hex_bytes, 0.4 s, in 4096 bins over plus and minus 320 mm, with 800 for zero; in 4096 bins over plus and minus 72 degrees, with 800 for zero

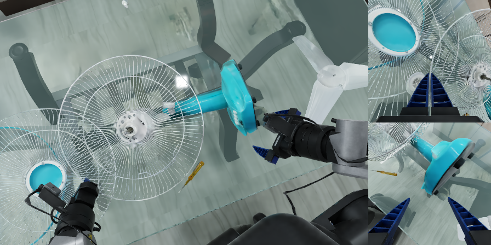R 240 958 241, -46 82 35, 48 -10 87, 101. L -294 1015 100, -12 75 65, 51 -51 69, 5. Camera 1084, 0 96 27, 100 0 0

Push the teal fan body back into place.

8127E17F080E80C7EE001800800800800800800FFF
